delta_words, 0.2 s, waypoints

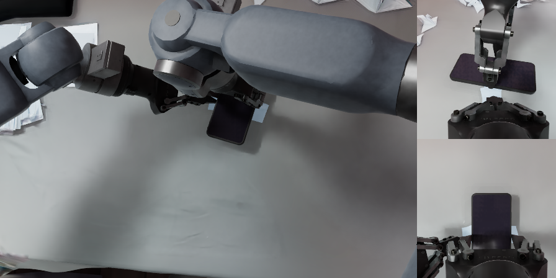R -150 818 252, 0 100 2, 95 1 -32, 70. L -196 841 259, 71 70 -9, -13 1 -99, 0. Camera 852, -23 95 21, 97 24 0

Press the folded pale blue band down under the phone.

R down 13 near 7 tipnear 1 close 41 L right 0 tipaway 0
